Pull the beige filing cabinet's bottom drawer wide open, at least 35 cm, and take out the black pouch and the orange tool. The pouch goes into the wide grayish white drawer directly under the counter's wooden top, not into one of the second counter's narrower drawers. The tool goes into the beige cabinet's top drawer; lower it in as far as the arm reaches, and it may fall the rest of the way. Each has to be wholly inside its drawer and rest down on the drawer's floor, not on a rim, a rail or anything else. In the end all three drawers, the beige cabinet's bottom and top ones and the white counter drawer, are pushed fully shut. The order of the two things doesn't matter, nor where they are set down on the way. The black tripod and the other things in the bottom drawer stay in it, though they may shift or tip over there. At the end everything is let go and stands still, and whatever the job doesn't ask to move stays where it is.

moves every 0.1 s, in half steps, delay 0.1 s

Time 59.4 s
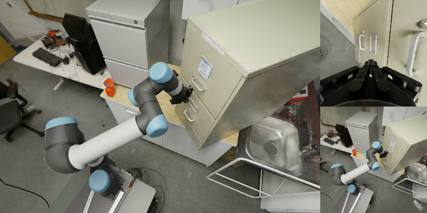C556 R532653367544587520579452537001

R484382532497500508499
R489418525
R492448517
R497484506
R500496502
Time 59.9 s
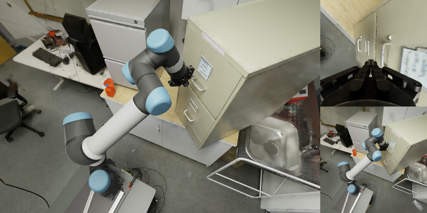C556 R530634372542589520580454538001

R502508498
R502508498
R502508498
R500506500
R500504500
hold
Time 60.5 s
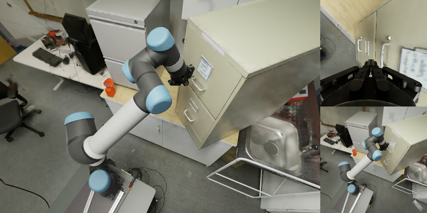C556 R530634372541589519581454538001

hold
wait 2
R508510503500500500540
R513518506500500500540
R519526508500500500540
R519526508500500500540
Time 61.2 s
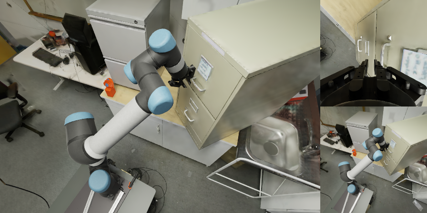C556 R532637373541589519581455538028

R521528510500500500540
R521528510500500500529
R521528510500500500517
R521528510500500500505
R521530510
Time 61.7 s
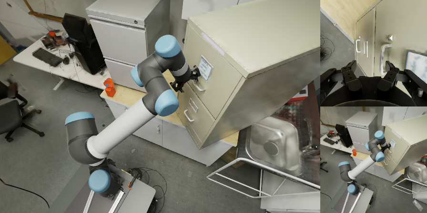C556 R536644375541589519581455538070

R521534512
R517534510
R511534507
R500522500
R490510497
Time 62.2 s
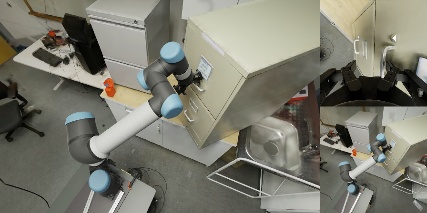C556 R540651377540590519581455538070

R481498492
R477496489498500500500
R466496484
R460496481496502500500
R448496476496502500500
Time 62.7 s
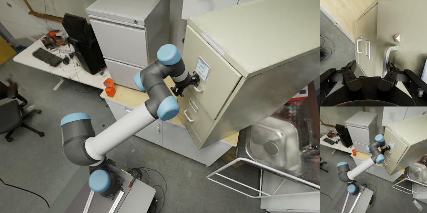C556 R535652374540590518581456538071

R443496473494502501500
R431496468494502501500
R425494465494502501500
R414494460494504501500
R408494458494504501500
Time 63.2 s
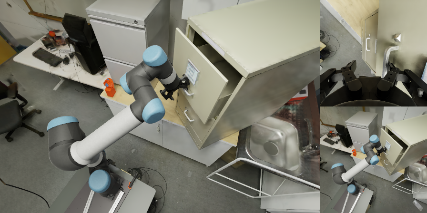C556 R519651367540591512583459539070

R399494452492504499500
R395494450492502499500
R393494450492502499500
R393494450492502499500
R393494450492504499500
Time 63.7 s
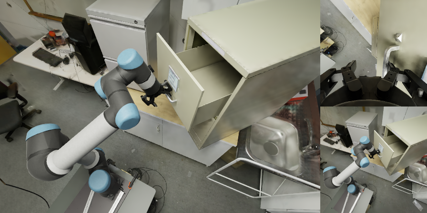C556 R499651357540592506584461539070

R391494450492504499500
R393494450494502499500
R393494450494502499500
R393494450494502497500
R393494450492504497500
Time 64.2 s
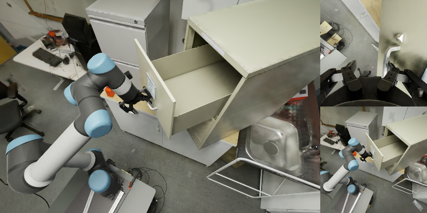C556 R473651345540592499584464539070

R395496450492502497500
R397496450494502497500
R408496456496502498500
R418496461496502498500
R437496471
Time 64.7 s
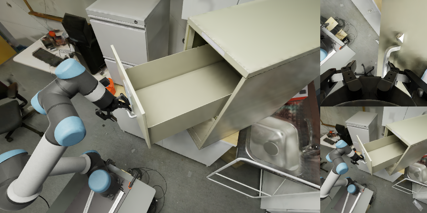C556 R455651336541591494585464539070

R447498474496500498500
R464498482
R473498487
R487498494
R490498497
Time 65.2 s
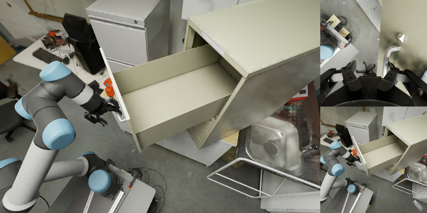C556 R448650332542590492584464540070

R494498497
R494498497
R496498498
R496498498
R496498498
R496498498
R496498498
R496498498
R496498498
R496498498
R496498498
R490480501
R485460504
R449442524508494497500
R419438541517490496500
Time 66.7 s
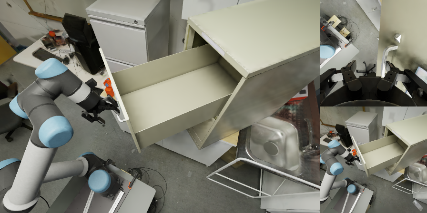C556 R445645333542591493584464540070

R391462574523484496500
R389488592522484500500
R399526613515488506500
R410542619511496509500
R426560625505504511500
